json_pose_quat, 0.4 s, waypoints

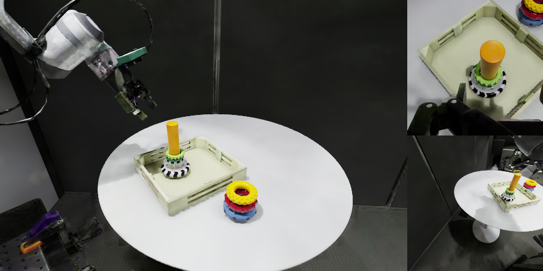R 544 136 230, 39 -48 -79, -78 -63 -1, 88. Camera 187 -489 531, 60 64 -48, 72 -69 0
{"arm": {"position": [0.544, 0.136, 0.230], "rotation": [0.137, 0.852, -0.410, 0.296], "gripper": 0.088}}

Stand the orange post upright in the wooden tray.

{"done": true}
